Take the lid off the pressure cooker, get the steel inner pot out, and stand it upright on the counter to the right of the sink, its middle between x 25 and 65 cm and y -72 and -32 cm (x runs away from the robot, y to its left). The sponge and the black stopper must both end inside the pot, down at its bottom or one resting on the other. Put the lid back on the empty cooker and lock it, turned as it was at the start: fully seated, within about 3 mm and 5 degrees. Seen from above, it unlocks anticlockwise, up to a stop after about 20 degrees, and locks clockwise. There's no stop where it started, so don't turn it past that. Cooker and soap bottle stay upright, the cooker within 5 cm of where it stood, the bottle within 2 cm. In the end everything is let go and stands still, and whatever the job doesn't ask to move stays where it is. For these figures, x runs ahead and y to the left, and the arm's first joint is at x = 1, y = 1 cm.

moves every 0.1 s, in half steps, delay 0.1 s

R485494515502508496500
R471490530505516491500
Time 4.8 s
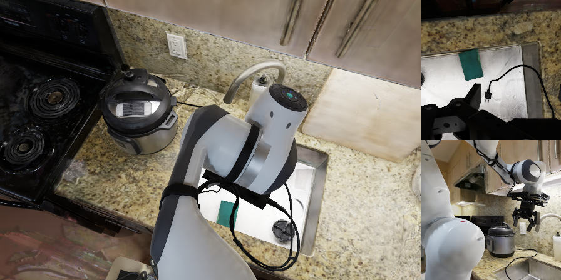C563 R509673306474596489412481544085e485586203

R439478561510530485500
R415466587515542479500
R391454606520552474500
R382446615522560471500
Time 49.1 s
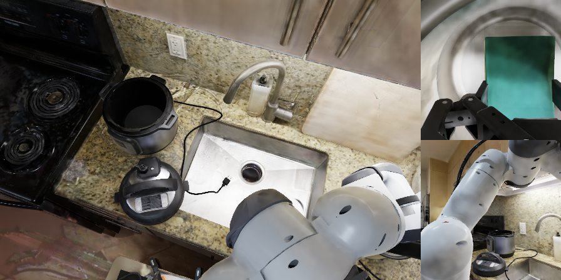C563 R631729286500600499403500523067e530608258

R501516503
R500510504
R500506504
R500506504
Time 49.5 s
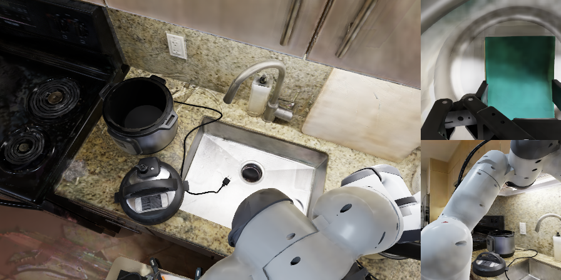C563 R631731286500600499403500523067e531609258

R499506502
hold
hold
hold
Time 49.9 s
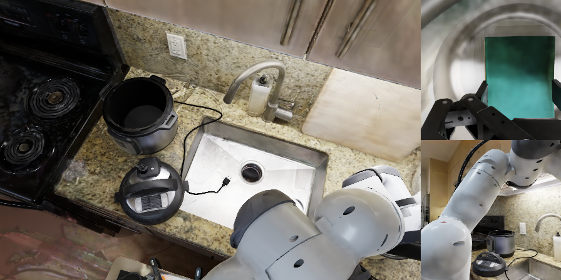C563 R631732287500600500403500522067e531609258

hold
hold
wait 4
R497496501500500500514
R497496501500500500512
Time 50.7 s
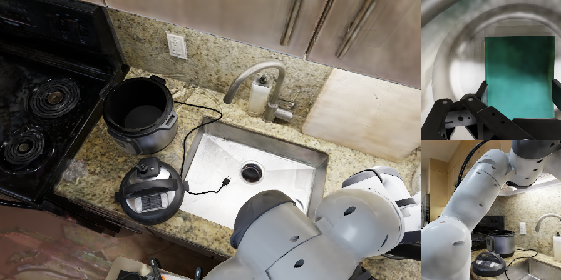C563 R631732287500600500403500522067e531609258

R497472501500500500512
R497448501500500500506
R496400498
R494360495
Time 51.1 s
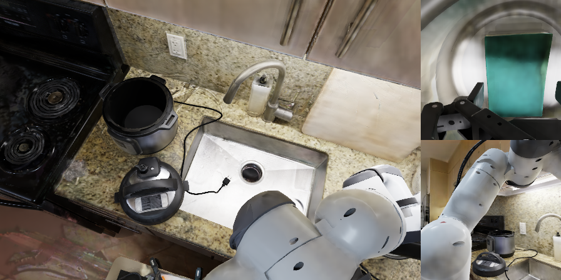C563 R632729288501600502402501522079e530608256

R489326490495502504500
R489306490494504503500
R451336508490500502500
R411374524486496502500
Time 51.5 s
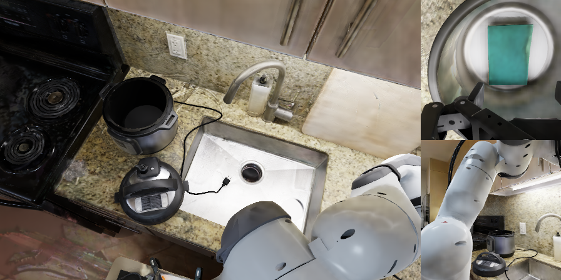C563 R632706288502600504402501520078e524600249

R365442543482490500500
R337494551479488498500
R321530550479486498500
R321542547480484494500
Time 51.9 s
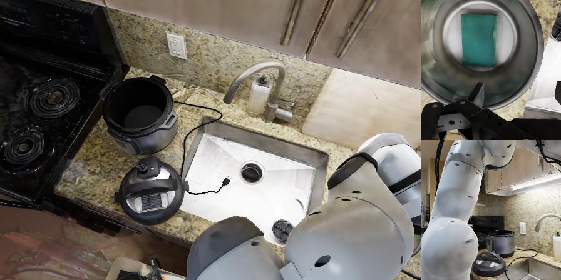C563 R614695297502600498401502512078e513593243

R332562533481482493500
R342578518482482491500
R366606494483482489500
R385628474483482489500
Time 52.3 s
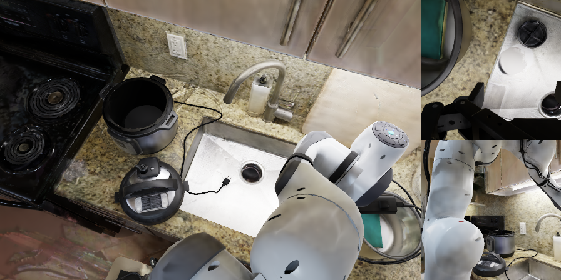C563 R591703304503599490400504501078e506589239

R407646459483482489500
R420654450483482489500
R440656451485484490500
R453658456485486490500
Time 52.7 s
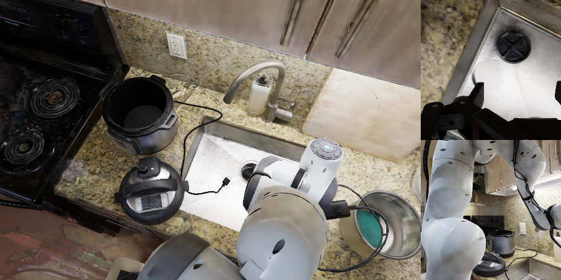C563 R571726300509598484401506487078e504590241

R478642464488492492500
R499628470491496491500
R515600479493500492500
R524576483495502493500
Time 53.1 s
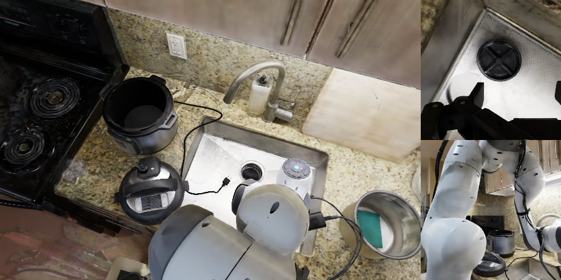C563 R564746295511598481402507480078e506594251

R525548490495504493500
R524526497497506494500
R522514500497506494500
R523508503497506494500
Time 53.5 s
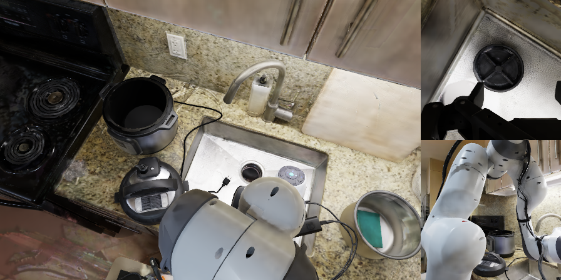C563 R564753293512597480403508479078e508598257

R523506503496504495500
R523506503496504495500
R521506502497504496500
R516506499
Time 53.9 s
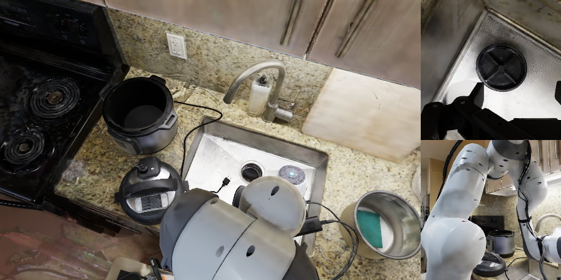C563 R566753293513597480402509480078e508598258

R507506499
hold
hold
R496498498
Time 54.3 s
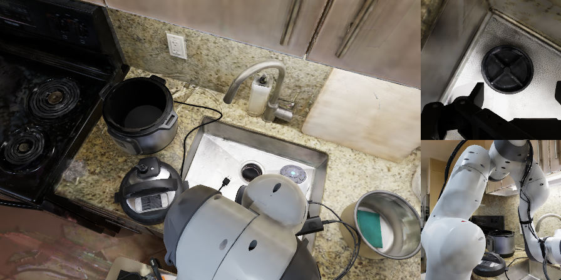C563 R567754293514597479402510481078e509599259

R499496497
R499496497
R499496497
R496496498
R496496498
R498496499
R498496499
R498496499
R502514501500500500460
R506532501500502500460
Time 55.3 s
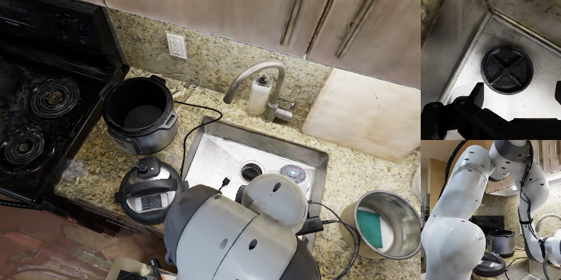C563 R567754293514597478402510482077e509600260

R512558499500502500463
R519582498500504500473
R521592498501504498483
R521596498503502499493
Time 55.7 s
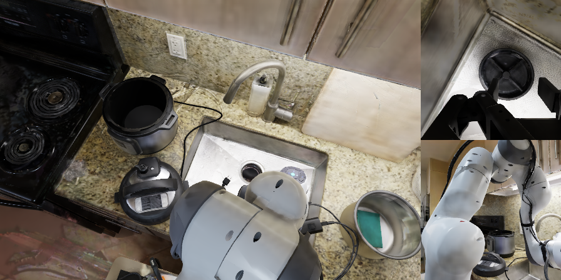C563 R568759292513596477402509482042e511602262

R518584500
R514570503
R512548506505502498500
R511532510505502498500
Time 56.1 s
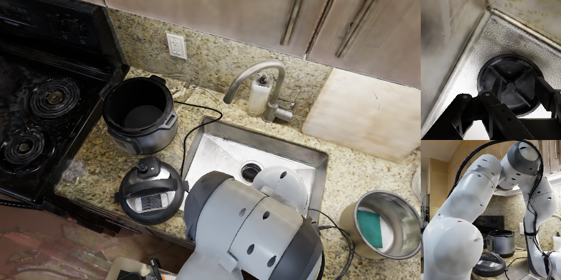C563 R569769290513596476402508482039e515609269

R508520511506502497500
R508516511506502497500
R507514508505502498500
R505514507505502498500
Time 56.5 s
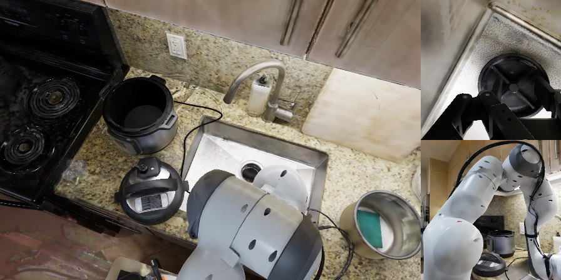C563 R570770291513596476402509482039e516610270

R504514505
R504512502
R502506501
hold
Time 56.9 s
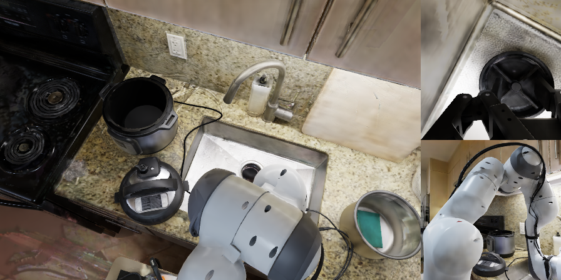C563 R570772291513597478402510484039e516611271

hold
hold
hold
hold
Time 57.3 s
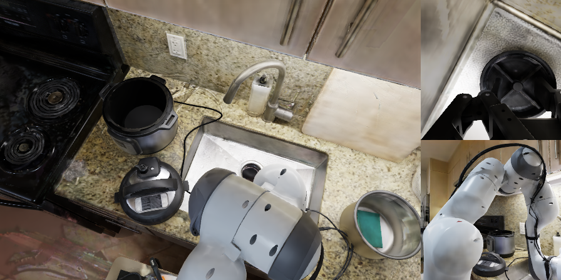C563 R570772291513597478402510483039e517612272

hold
hold
hold
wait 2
R499496497500500500461
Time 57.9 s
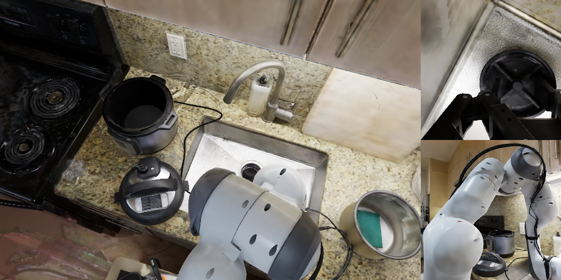C563 R570772292513597478402510483039e516612272

R499496497500500500461
R499496497500500500464
R499496497500500500473
R496476500500502500473
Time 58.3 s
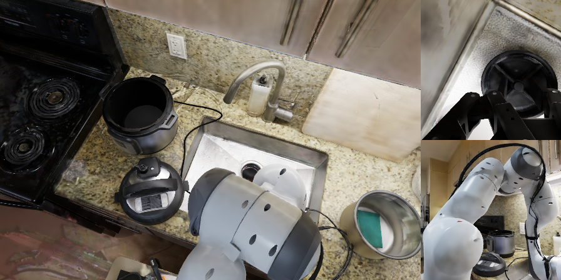C563 R570772292514597478402510483027e516612271

R493456505500502500473
R485416515
R477380519
R478350525
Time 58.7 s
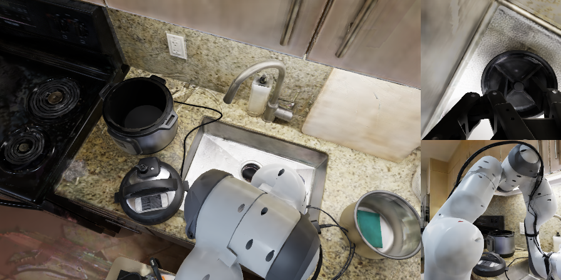C563 R571767294514597479402511483026e514608268

R484332523501500503490
R499324520503500504490
R514322512504500505490
R532322508506500505490
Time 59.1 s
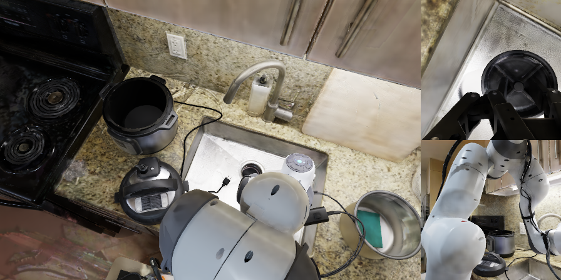C563 R570745300513597480402509484026e507597255

R547324509506500505490
R559324512508500506490
R562328516508500506490
R578336511510500507490
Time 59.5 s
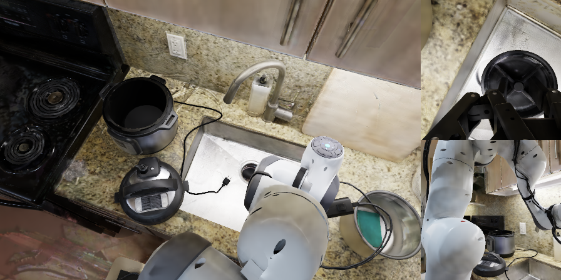C563 R576719302510598485402507484026e504589239

R589346506510502507490
R618380484508502506490
R643410468507502508490
R661450450505502507490
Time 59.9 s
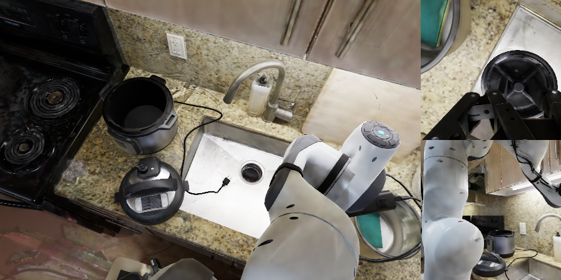C563 R588697303506600493401505484026e504587232

R672480442505502507490
R669500443502502505490
R663510449499500506490
R642512461499500506490
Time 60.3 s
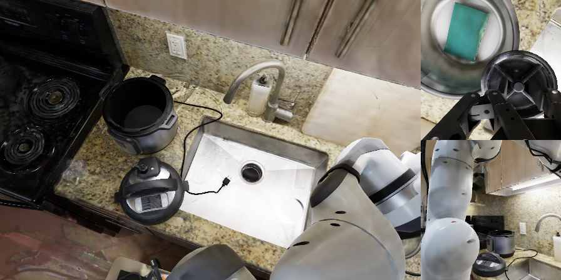C563 R610691293503600500401503486026e509589235

R626510470
R599508479
R579506487496500503490
R552504495
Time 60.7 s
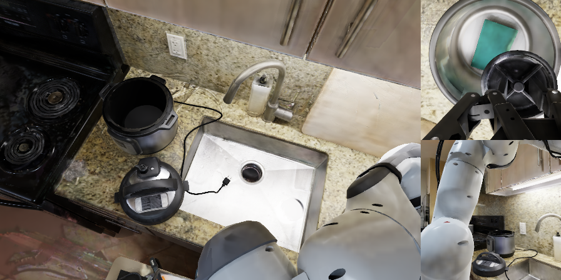C563 R626692287501600501401501485026e518594242

R534504500
R522502500
R518502500
R516502499
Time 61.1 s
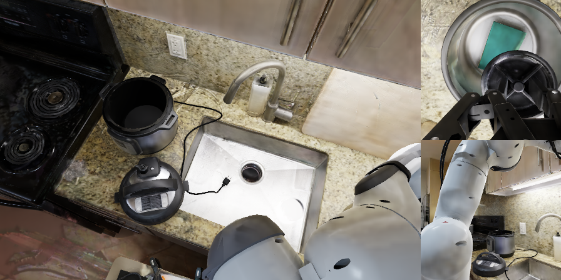C563 R629692287501600501401501485026e520596244

R514502498
R514504498
R511504501
R506504501
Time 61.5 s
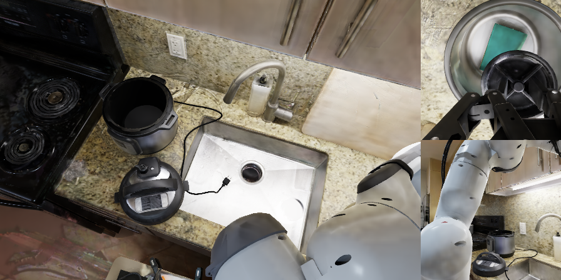C563 R631692286500600500401500485026e521597245

hold
hold
R497496501
R497496501
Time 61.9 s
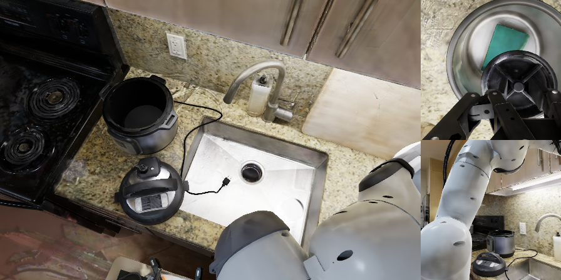C563 R632693287500600500401500485026e523598246

R496496500
R496498500
R496498498
R496498498
R496498498
R496498500
R496522500
R496544500
R496586498
R504622497
R508642497
R511648497
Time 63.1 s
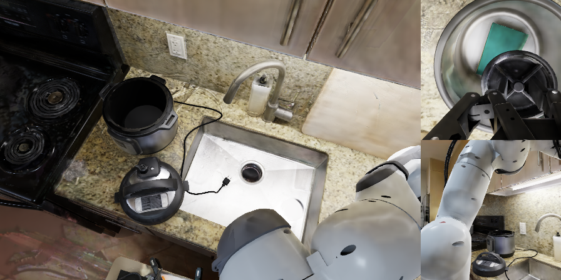C563 R630702287498600500401498486026e524599247

R513628497
R513604497
R513574500501498494490
R513554500501498494490
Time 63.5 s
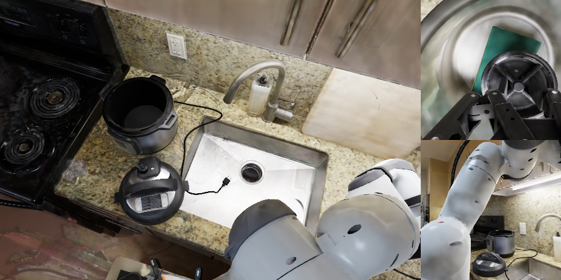C563 R630720287497600499401497486026e529604252

R512534499501498494490
R512520499501498494490
R512512499501498494490
R510510498501498494490
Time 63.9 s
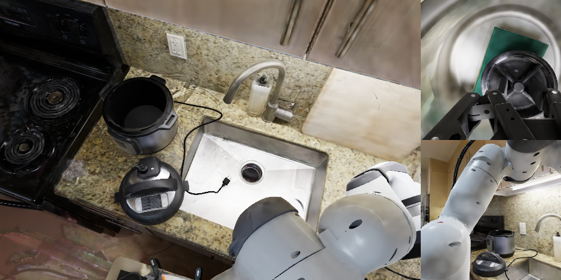C563 R630725287497600499401497486026e530606253

R510510498501498494490
R510510498501498494490
R508510497
R504510497
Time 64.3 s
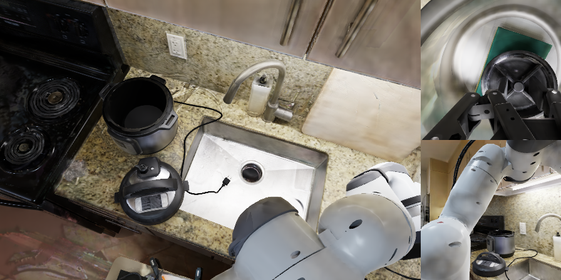C563 R631725287499600500401499486026e530606253

R501506498
hold
hold
hold
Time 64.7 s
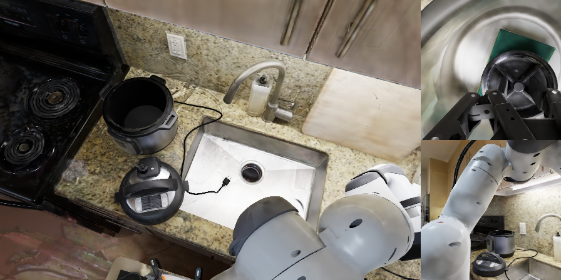C563 R631726286500600500401500485026e530606254

hold
R499498502500500500514
R499498502500500500511
R499474502500500500511
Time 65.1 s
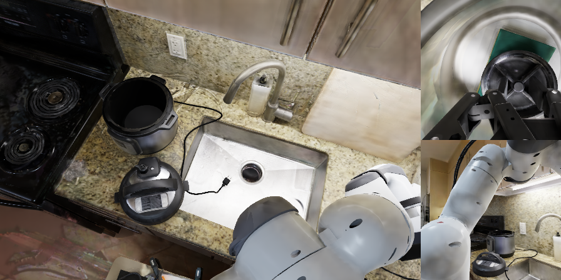C563 R631726286500600500401500485029e530606253

R499450502
R499400502
R498358499
R486324497496504503500
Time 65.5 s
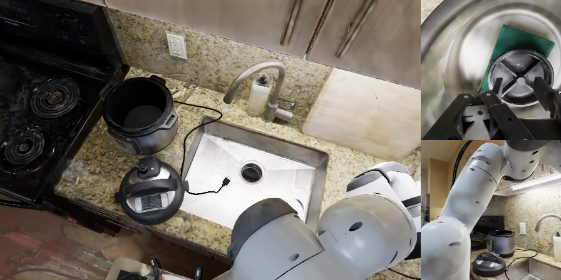C563 R632723287501600501401501485037e530605253

R472308497494510503500
R424352521493534501500
R380404546489556499500
R342460562488572498500
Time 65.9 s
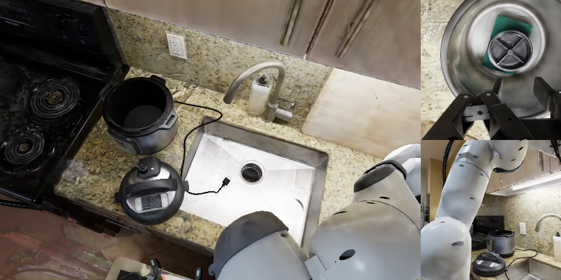C563 R629696291502600503400503492037e521597245

R320494569488580498500
R317508563488582496500
R322508557490582493500
R326504550494580490500
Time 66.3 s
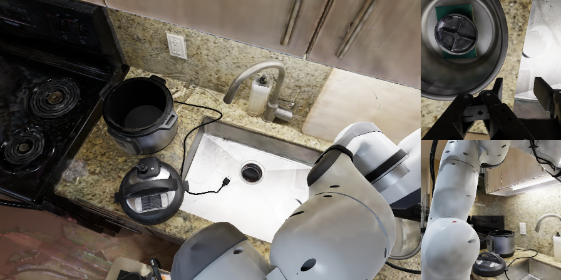C563 R604693306503600497404503528037e510591241

R328502546497576487500
R327500539500570487500
R326500532505566487500
R324500522507560486500
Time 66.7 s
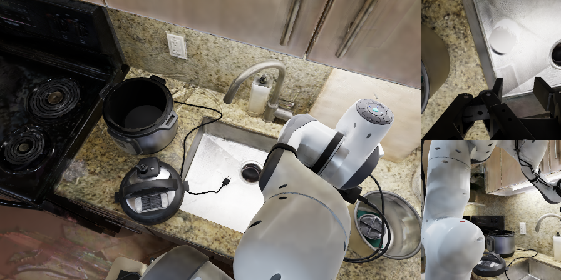C563 R578695317505600495420507560037e502588235

R324500515510554485500
R322500505512548486500
R322500500515544485500
R324500492517538484500
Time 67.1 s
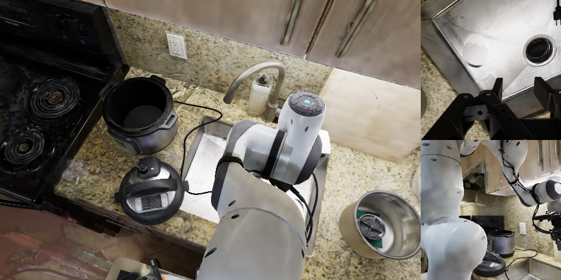C563 R550695324509600498438507578037e496585226

R327502487520534483500
R326502484521532481500
R328502484523532482500
R330502484523530482500
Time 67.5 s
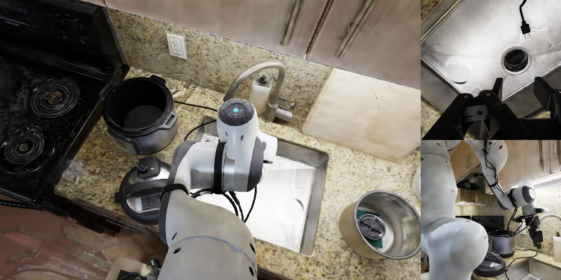C563 R521696326515599506451502587037e489584215

R334504486523530482500
R337508484523530482500
R338510482523530482500
R341516477523530482500
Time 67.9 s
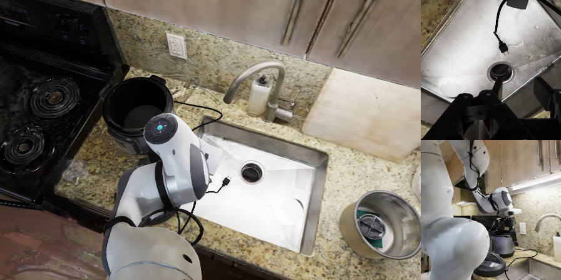C563 R496697326521597513461496592037e484585209

R342520470523530482500
R354526465523530482500
R363530461522528484500
R386530464519526485500
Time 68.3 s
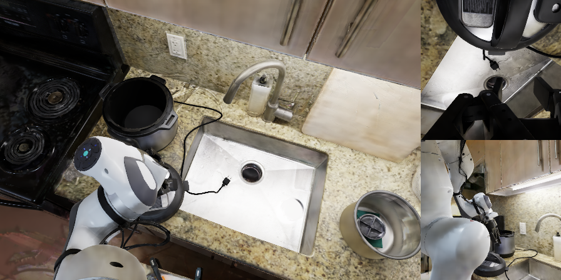C563 R465701321531593522473487595037e478586207

R406530469514524487500
R434520479510522489500
R453512491507518490500
R477502501504514493500
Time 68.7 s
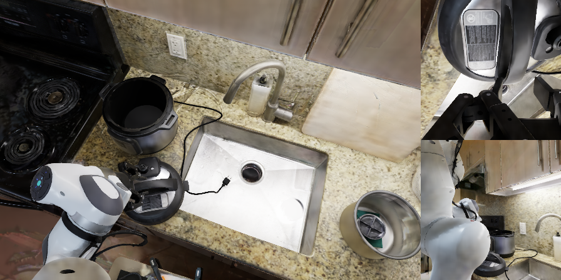C563 R449705315536589527480480596037e475586208

R494498508502512492500
R503496511501510494500
R508494511499508493500
R509494509499508493500
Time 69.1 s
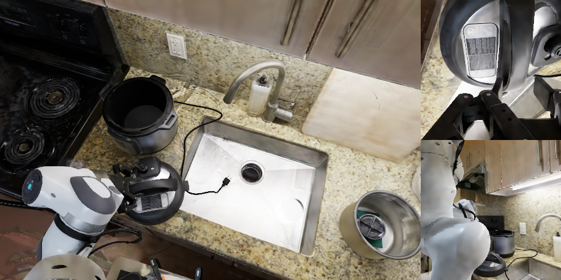C563 R446706314537589527482479596037e474586210

R509492509499508493500
R507494508501506494500
R503498506
R503500504
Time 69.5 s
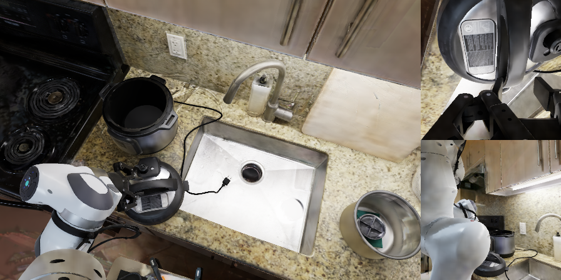C563 R447705315540588526484479596037e474586211

hold
hold
hold
hold
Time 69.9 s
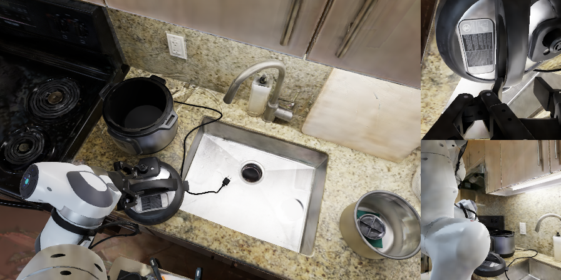C563 R447706316541588525485479597037e474586213

hold
R503520506500498500519
R506540514500498500519
R512562520499500502516
R512578524500500504507
